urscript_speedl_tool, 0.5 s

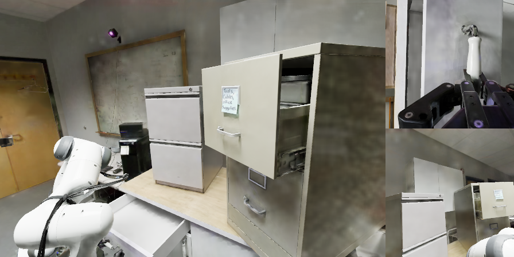R -488 777 812, 77 35 54, -20 93 -32, 13. Camera 690, -1 23 97, 100 5 0

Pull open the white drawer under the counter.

speedl(in_tool([0.000, 0.000, 0.000, 0.00, 0.00, 0.00]), a=5)
rq_move(243)
